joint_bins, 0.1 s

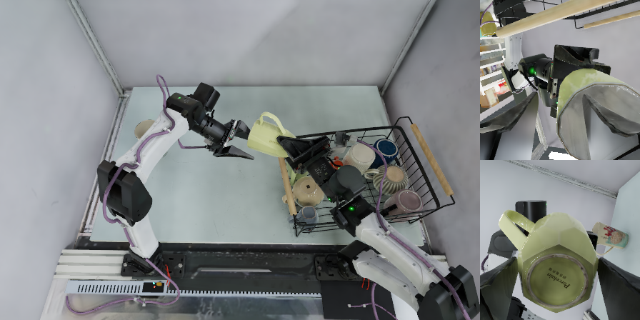R joints 34 48 27 29 0 74, 260 -92 312, 82 55 16, 28 -14 -95, 78. L joints -28 103 101 -70 53 -98, 262 -6 286, -20 -80 -56, 91 -37 20, 44. Camera -174 -3 966, 51 4 -86, 2 -100 -3

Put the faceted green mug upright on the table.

128 128 128 128 128 128 166 128 128 128 129 128 127 135
